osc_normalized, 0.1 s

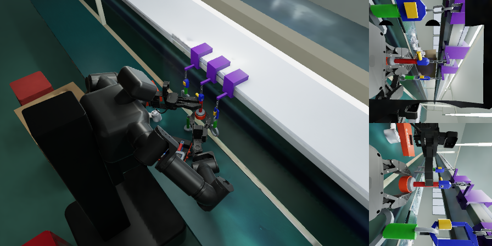R 422 17 167, 61 79 2, 79 -61 1, 59. L 416 20 245, 72 -70 1, -70 -72 0, 18. Camera -234 -789 1292, 37 54 -76, 82 -57 -1

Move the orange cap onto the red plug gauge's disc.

[-0.001, -0.002, 0.021, 0.000, 0.000, 0.000, 0.02, -0.001, -0.002, -0.002, 0.000, 0.000, 0.000, 1.00]
